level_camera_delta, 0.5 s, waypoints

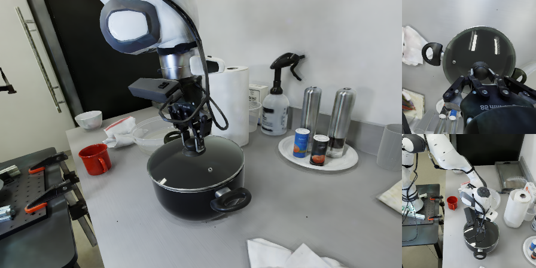R -42 237 434, 1 100 0, -69 1 72, 46. Camera 390, -4 44 90, 100 9 0

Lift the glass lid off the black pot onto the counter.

R446457593500501501460
